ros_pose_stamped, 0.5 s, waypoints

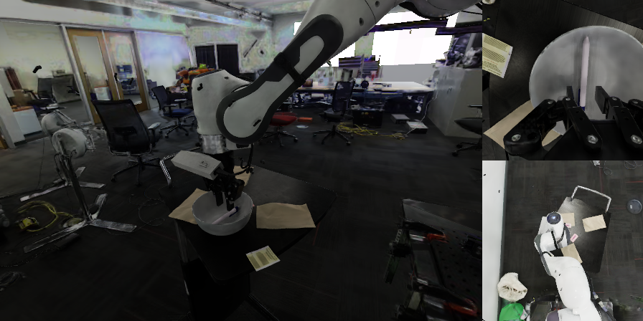R 668 81 73, -2 -1 -100, 97 -24 -2, 37. Camera 378 542 455, 41 -81 -42, -90 -43 -4
pose: {position: {x: 0.6684, y: 0.0815, z: 0.0731}, orientation: {x: -0.786, y: -0.618, z: 0.012, w: 0.005}}
gripper: {position: 0.0366}

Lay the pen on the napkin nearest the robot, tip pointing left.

pose: {position: {x: 0.6755, y: 0.0840, z: 0.0337}, orientation: {x: -0.788, y: -0.616, z: 0.002, w: 0.000}}
gripper: {position: 0.0359}
